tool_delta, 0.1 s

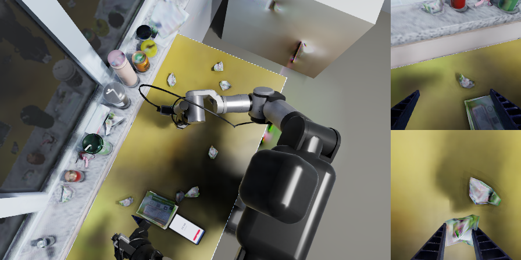R -81 1366 303, -35 94 5, 14 0 99, 37. L -275 1206 -167, -61 61 51, 63 -1 77, 103. Camera 1429, 0 98 18, 100 0 0

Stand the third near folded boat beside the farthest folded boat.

R524487508500500500499
